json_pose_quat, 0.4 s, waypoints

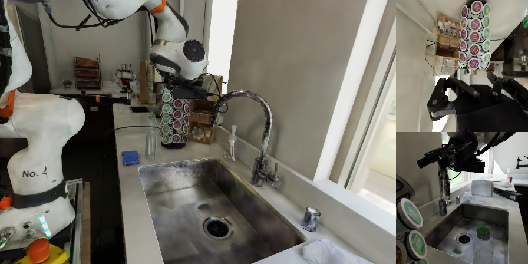R 534 249 357, 31 86 -41, -94 33 -2, 88. Camera 155 -610 452, 46 83 -32, 89 -46 7
{"arm": {"position": [0.534, 0.249, 0.357], "rotation": [0.446, -0.490, 0.682, 0.309], "gripper": 0.088}}

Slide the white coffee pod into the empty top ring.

{"arm": {"position": [0.517, 0.245, 0.357], "rotation": [0.438, -0.497, 0.680, 0.314]}}
